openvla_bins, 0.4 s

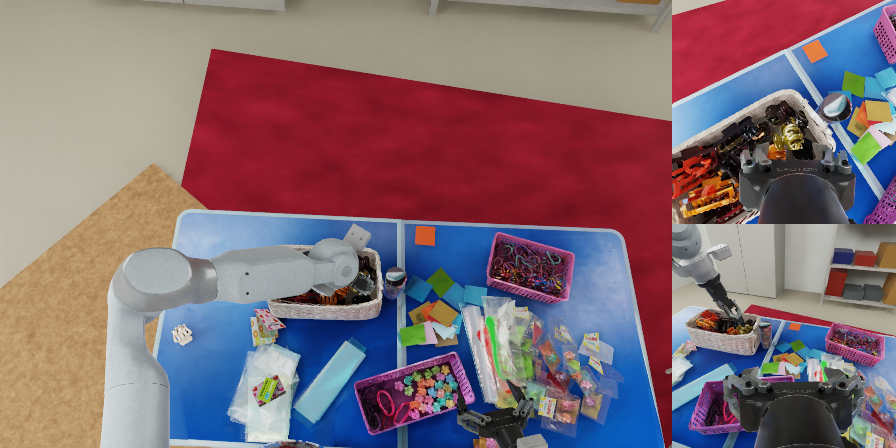R 289 318 1175, -16 -47 87, 98 -18 8, 101. L 43 134 1404, 17 20 96, 84 48 -25, 70. Camera 1434, 2 -44 -90

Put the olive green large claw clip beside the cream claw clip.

128 128 128 128 128 128 255 129 130 137 128 130 131 177
